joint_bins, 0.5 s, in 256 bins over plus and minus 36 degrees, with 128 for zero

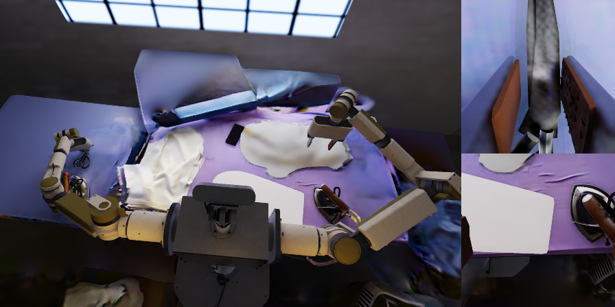R joints 28 39 -101 -67 -108 -124, 425 -381 406, -2 1 -100, -4 -100 -1, 84. L joints 26 27 -40 -102 47 5, 523 899 -2, 32 13 -94, 37 -93 0, 23. Camera -168 -22 1323, 49 2 -87, 8 -100 2

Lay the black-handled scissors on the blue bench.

128 128 128 128 128 128 255 128 130 133 125 128 132 0
